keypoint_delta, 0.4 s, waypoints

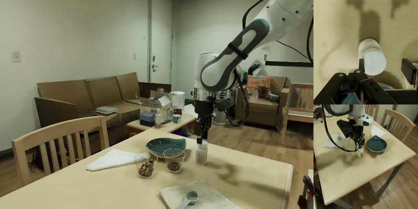R 195 351 838, 1 100 -3, -53 -2 -85, 60. Camera 459, 0 24 97, 100 -2 0

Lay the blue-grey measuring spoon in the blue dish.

R469477412458498519535502495
